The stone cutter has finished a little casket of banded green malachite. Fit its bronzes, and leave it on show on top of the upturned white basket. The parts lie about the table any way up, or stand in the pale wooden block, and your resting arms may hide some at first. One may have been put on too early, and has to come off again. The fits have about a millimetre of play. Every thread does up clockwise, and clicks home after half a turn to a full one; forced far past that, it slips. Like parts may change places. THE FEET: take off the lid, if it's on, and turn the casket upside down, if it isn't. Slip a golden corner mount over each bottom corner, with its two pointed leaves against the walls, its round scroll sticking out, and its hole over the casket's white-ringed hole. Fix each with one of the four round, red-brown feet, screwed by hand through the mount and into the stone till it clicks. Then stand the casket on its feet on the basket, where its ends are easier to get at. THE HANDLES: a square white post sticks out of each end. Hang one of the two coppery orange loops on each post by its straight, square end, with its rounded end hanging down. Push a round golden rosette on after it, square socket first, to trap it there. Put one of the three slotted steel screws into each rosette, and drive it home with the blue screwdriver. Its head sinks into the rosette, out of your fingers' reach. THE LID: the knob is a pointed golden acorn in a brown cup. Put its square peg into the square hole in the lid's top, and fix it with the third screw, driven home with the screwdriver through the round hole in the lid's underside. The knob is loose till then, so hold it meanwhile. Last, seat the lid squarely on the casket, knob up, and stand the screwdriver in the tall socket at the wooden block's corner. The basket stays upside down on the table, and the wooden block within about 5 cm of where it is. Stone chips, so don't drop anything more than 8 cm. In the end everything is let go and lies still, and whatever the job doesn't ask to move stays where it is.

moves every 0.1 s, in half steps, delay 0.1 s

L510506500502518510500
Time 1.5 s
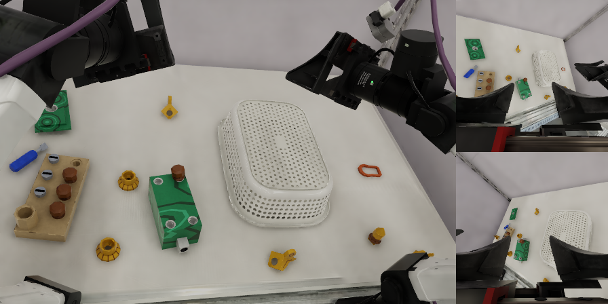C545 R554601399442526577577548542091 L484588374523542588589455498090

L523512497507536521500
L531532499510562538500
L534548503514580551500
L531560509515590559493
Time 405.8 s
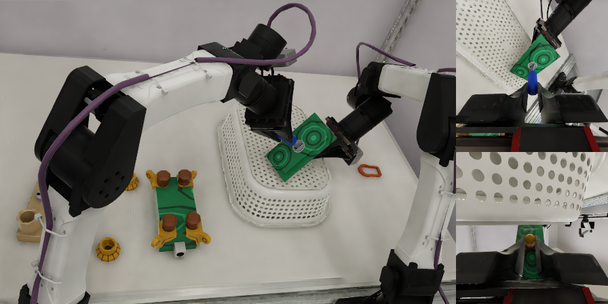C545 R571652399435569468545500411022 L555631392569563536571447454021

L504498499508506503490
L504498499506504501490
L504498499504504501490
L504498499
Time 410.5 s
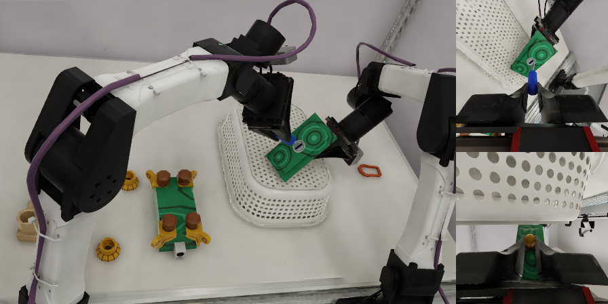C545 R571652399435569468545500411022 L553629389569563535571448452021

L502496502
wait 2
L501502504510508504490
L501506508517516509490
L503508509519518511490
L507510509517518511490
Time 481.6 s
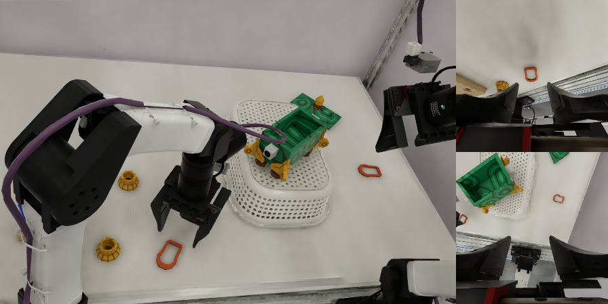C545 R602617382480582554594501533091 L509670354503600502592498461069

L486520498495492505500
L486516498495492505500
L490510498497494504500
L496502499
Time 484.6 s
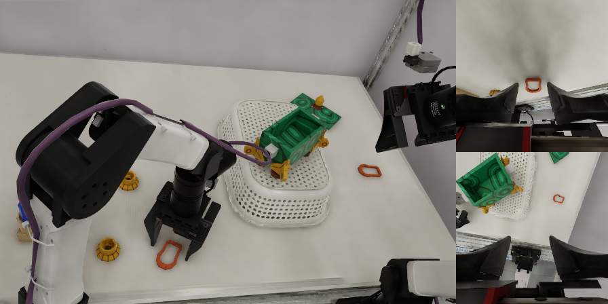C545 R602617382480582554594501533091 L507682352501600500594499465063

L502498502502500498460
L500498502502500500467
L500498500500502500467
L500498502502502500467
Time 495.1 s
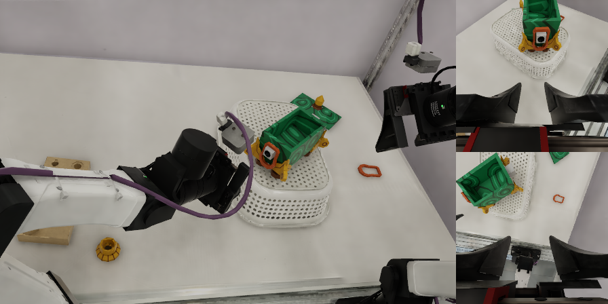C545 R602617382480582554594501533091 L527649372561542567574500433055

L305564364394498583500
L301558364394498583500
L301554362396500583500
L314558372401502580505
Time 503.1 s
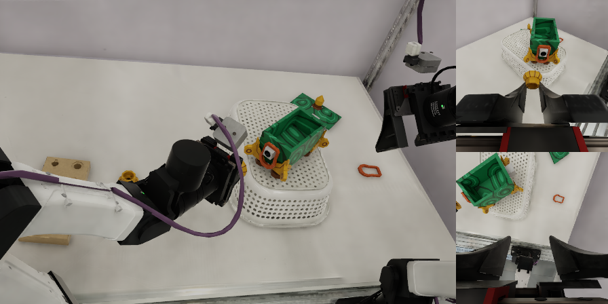C545 R602617382480582554594501533091 L532644376562517577578496438029

L561452526531512483490
L542420515528508478490
L535406511526506478490
L529414507523506479490
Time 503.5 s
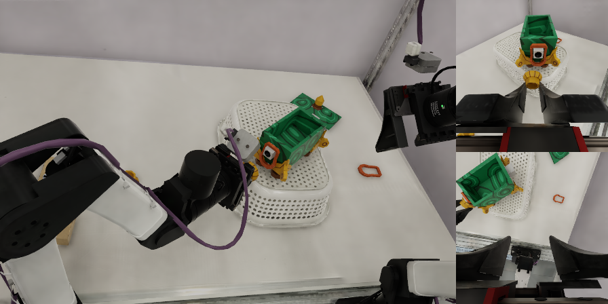C545 R602617382480582554594501533091 L538649380564513575576500435029

L526426502519506483490
L524430502519506483490
L524430502519506483490
L522436501519506485490
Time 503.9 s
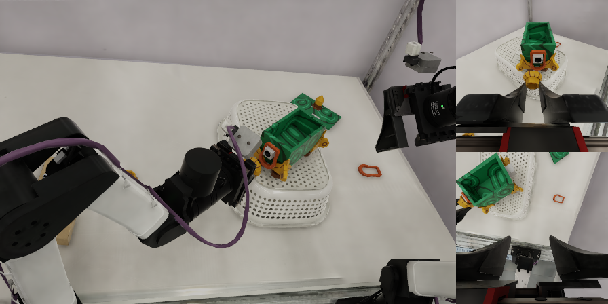C545 R602617382480582554594501533091 L540645381565509576576500435029

L516450499514506488490
L509470497509504493490
L503486496
L500494498
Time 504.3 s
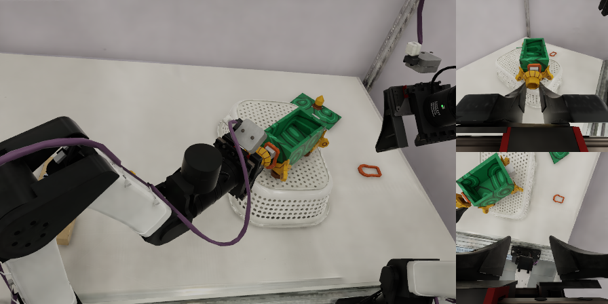C545 R602617382480582554594501533091 L542639381567501574574501433029

hold
hold
hold
L502498502
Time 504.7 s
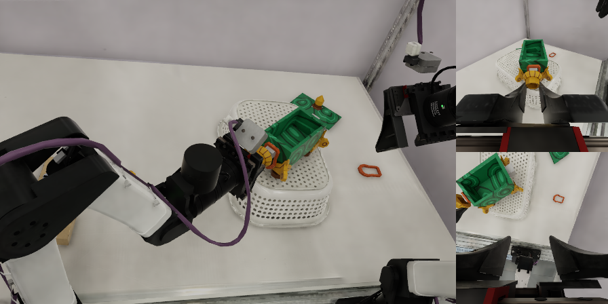C545 R602617382480582554594501533091 L542639381567500574574501433029

L507500505
L513504508
L515510510
L511518508
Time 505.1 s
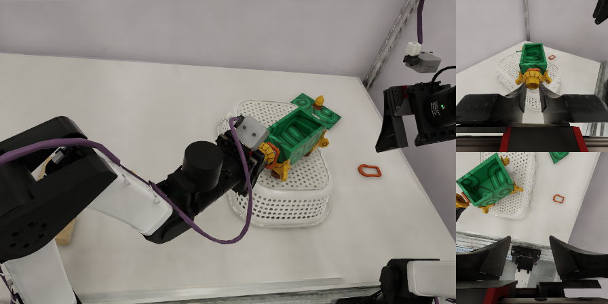C545 R602617382480582554594501533091 L543636381568497574574501432029

L507528507495500505490
L503530505495500505490
L503526505495498505490
L503524505495498505490
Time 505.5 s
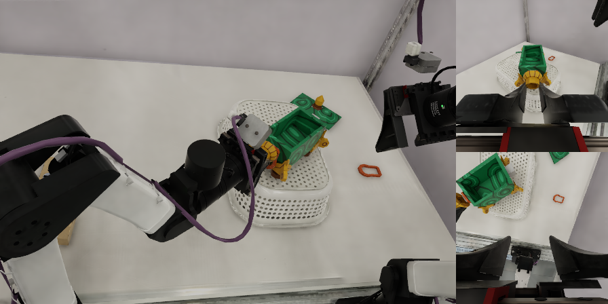C545 R602617382480582554594501533091 L544636382568498574574501432029

L503524505495498505490
L501522504
L500516502
L500508502
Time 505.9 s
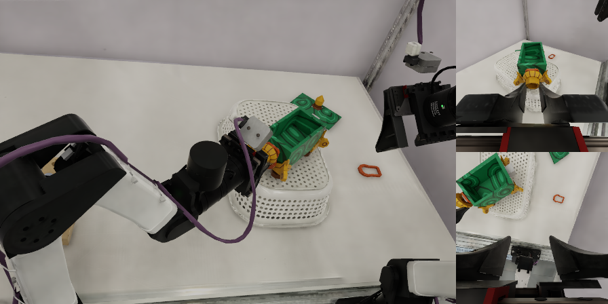C545 R602617382480582554594501533091 L545638382568500574574501432029

L498504500
hold
hold
hold
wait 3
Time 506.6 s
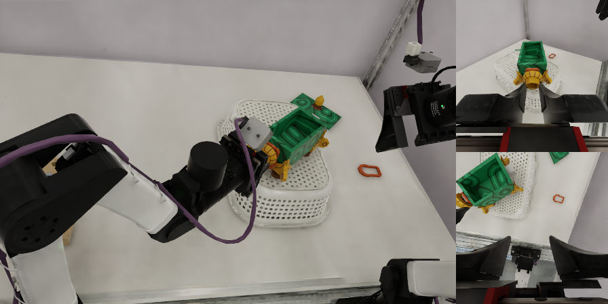C545 R602617382480582554594501533091 L544639382567500574574501433029

hold
L500502502
L502502502
L505502507
L507502509
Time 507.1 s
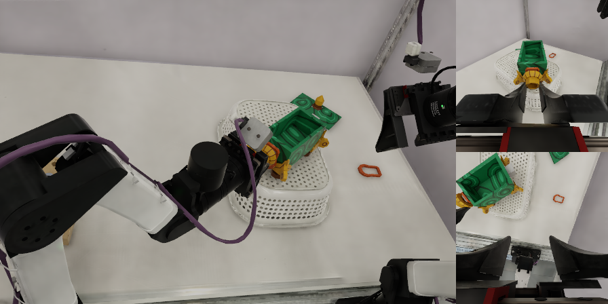C545 R602617382480582554594501533091 L544639382567501574574501433029

L506502511
L505502509
L503500507
L501500506
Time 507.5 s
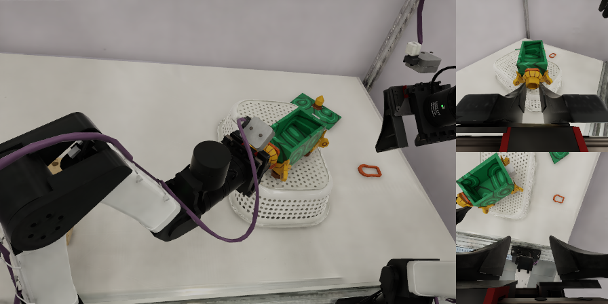C545 R602617382480582554594501533091 L545639383567501574574501433029

L501500504
L501500504
L501500504
L501500504
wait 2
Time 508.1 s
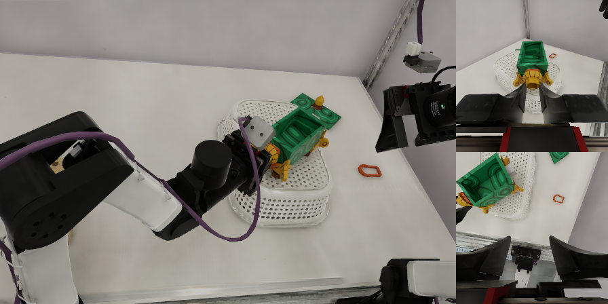C545 R602617382480582554594501533091 L546639384567501574574501433029

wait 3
L502502502
L503502505
L507502507
L507500509
L505500507
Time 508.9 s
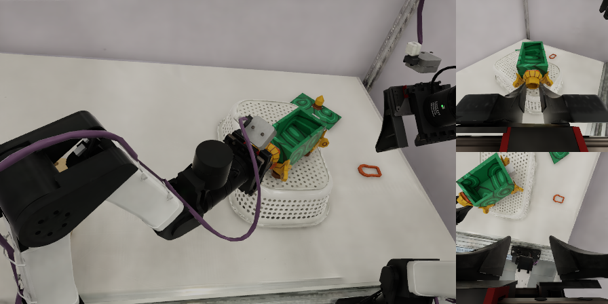C545 R602617382480582554594501533091 L547639384567500574574501433029

L501500504
hold
L499500504
L499500504
hold
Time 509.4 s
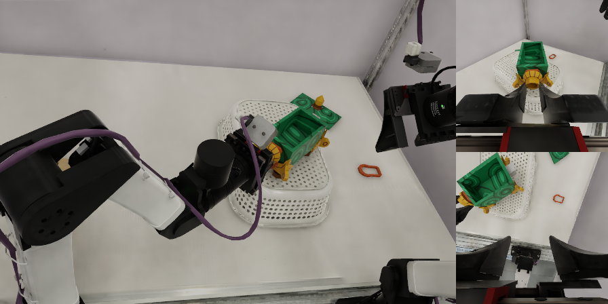C545 R602617382480582554594501533091 L547639384567500574574501433029

hold
hold
hold
hold
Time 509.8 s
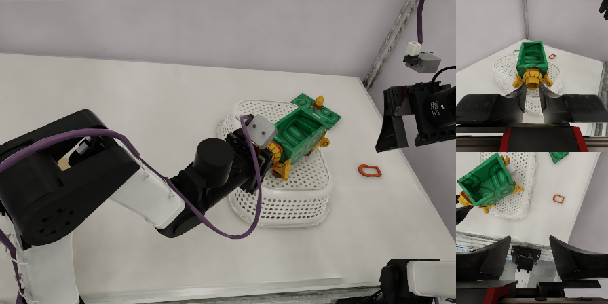C545 R602617382480582554594501533091 L547639385568500573573501432029

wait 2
L502500502
L503500505
L503500505
hold
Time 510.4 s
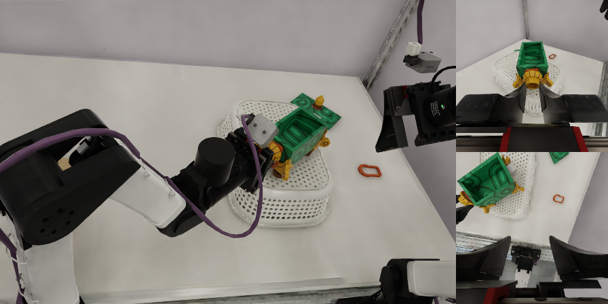C545 R602617382480582554594501533091 L547639385568501574574501432029

hold
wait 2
L500500500500500500533
L500500500500500500533
L500500500500500500531
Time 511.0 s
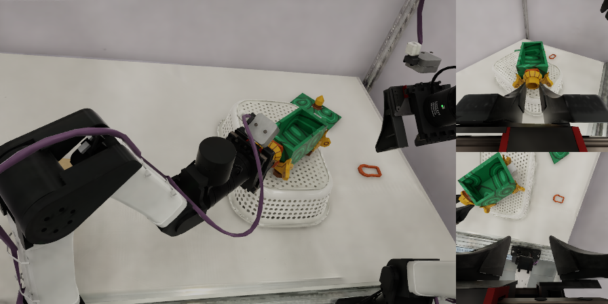C545 R602617382480582554594501533091 L548639385568501574574501432044

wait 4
L493502495
L488502488
L474502474
L460504459
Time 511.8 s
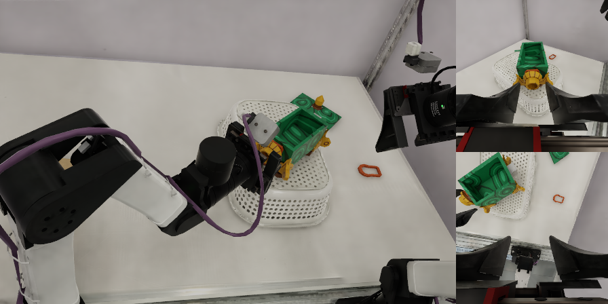C545 R602617382480582554594501533091 L547640385568501574574501432061

L456506455498498502500
L463504462496498499500
L456524473479490503500
L441556477461480506500
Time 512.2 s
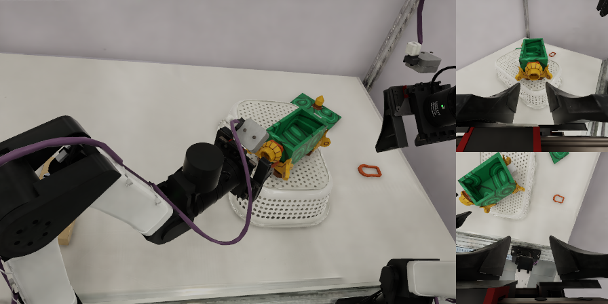C545 R602617382480582554594501533091 L542640381567502574574501433061

L395572470436462506500
L361578460418448505500
L331568453407436500500
L318562449403432499500
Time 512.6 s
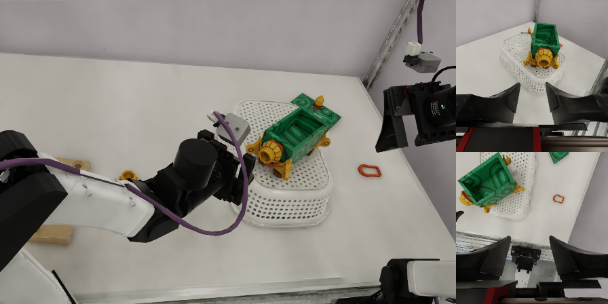C545 R602617382480582554594501533091 L527642378554522581584483449061

L324556448399432496500
L332544445402436495500
L339536442402438491493
L348534436403442489493
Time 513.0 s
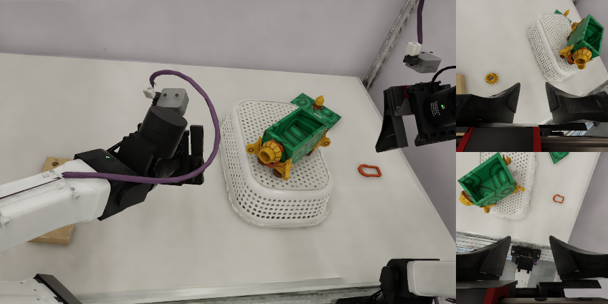C545 R602617382480582554594501533091 L501642377528552581593466490059

L354528435405442487491
L360522438407444485500
L363530442409444486494
L365534446411444484500
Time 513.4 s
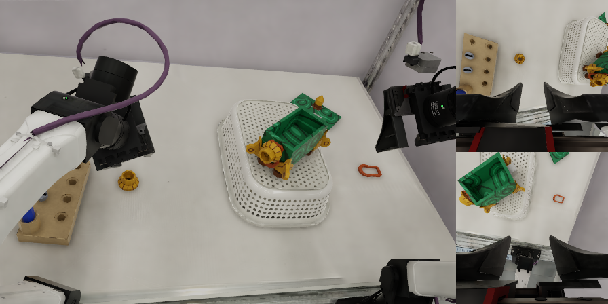C545 R602617382480582554594501533091 L476641376508579561586464535050

L368550449415446485500
L372560454419446485500
L373578458423448486500
L376588464427448487500
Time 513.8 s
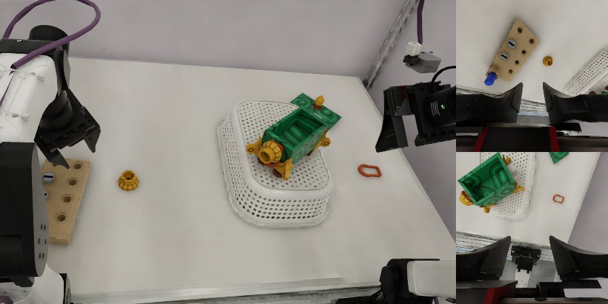C545 R602617382480582554594501533091 L455648375498594533569477569048

L403588473445460489500
L430582479459472492500
L470560473474486496500
L492540476484494498500
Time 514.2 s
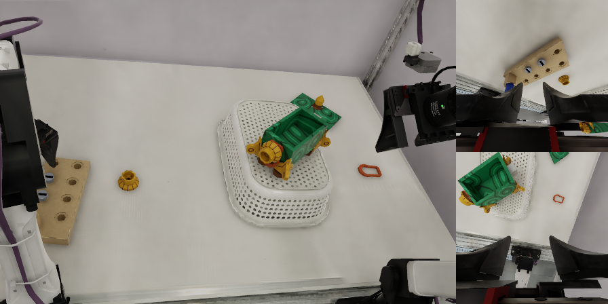C545 R602617382480582554594501533091 L438664373501600505551495586048

L501520482492496501500
L503516478492498499500
L506514475490498498500
L506514473488498498500
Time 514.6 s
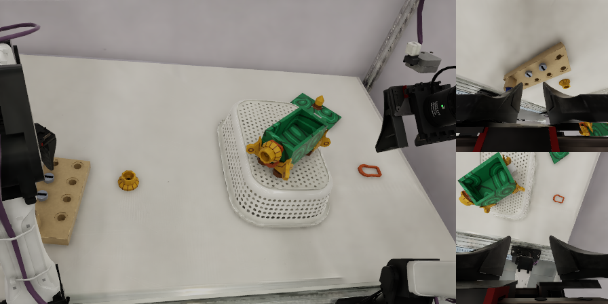C545 R602617382480582554594501533091 L437665374501600506550494586048

L506512473488498498500
L506512473488498498500
L506512475488498498500
L505508479490498498500
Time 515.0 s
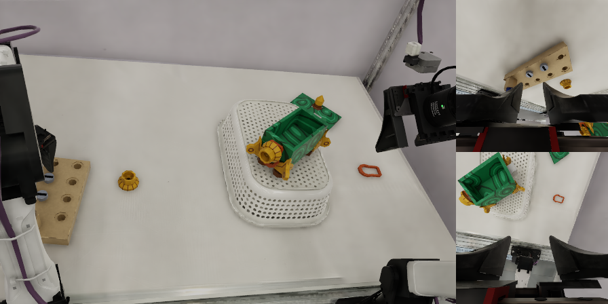C545 R602617382480582554594501533091 L437665373501600505550495586048

L504504485494498499500
L504502490
L503500492
L501498496
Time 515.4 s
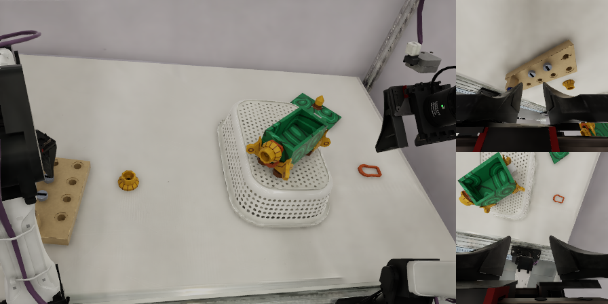C545 R602617382480582554594501533091 L438667371501600502550498587048

hold
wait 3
L500498500500514500500
L498500500500526502500
L500504500500550502500
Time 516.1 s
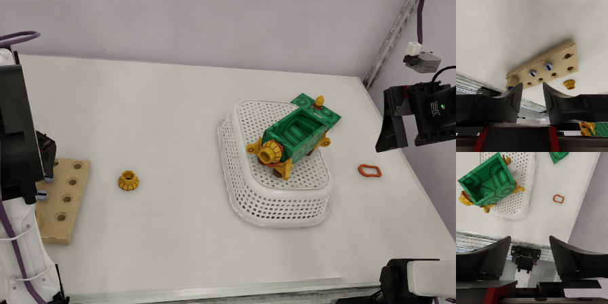C545 R602617382480582554594501533091 L438666371501600501551498586048

L500506502500568502500
L501510506500578502500
L504514513500582502500
L505520519504566503504
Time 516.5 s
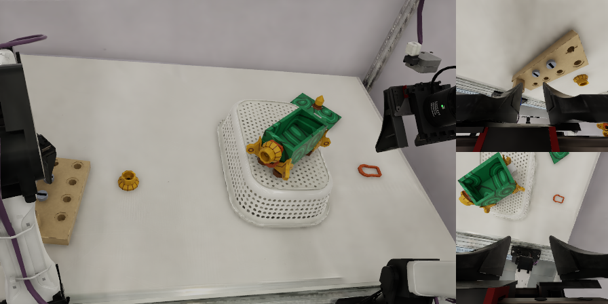C545 R602617382480582554594501533091 L438668369501600500569499572048

L504524525506550503500
L501530522506530503500
L501538518506518503500
L504536511502512502500
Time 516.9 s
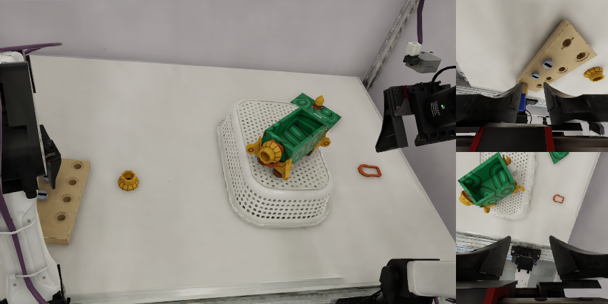C545 R602617382480582554594501533091 L438671370501600498582500557051

L505528509502510500500
L504516515504510501500
L503510517506510501500
L503508517506510501500
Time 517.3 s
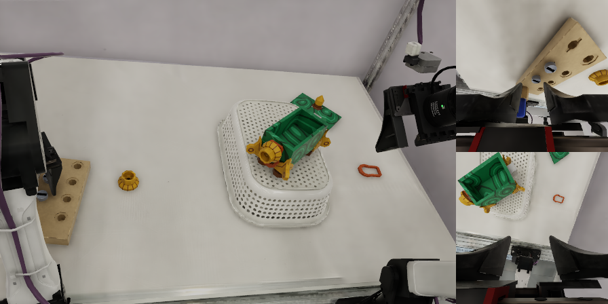C545 R602617382480582554594501533091 L438673369502600497582500557051

L504508515504510501500
L504508513504510501500
L504508513504510501500
L504506513504510501500
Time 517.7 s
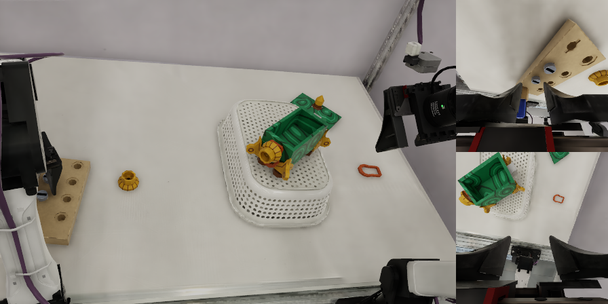C545 R602617382480582554594501533091 L439674370501600498583500555051

L503504509502506500500
L501502506
hold
hold
